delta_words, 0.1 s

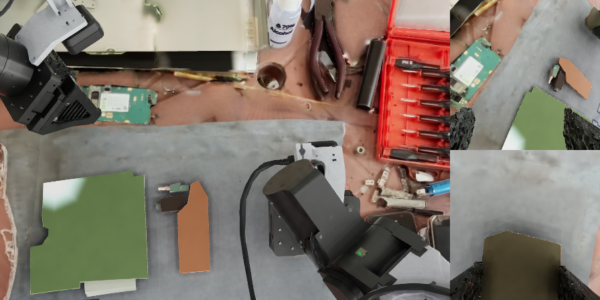R 159 836 180, -7 89 46, 100 3 8, 55. L -113 730 281, 62 78 -1, 50 -40 -77, 65. Camera 872, 7 95 29, 100 -8 0

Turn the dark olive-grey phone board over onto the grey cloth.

R right 9 down 17 away 2 tipaway 2 cw 1 tipright 2 close 41 L right 3 down 24 away 4 tipaway 3 cw 11 tipleft 7 close 1
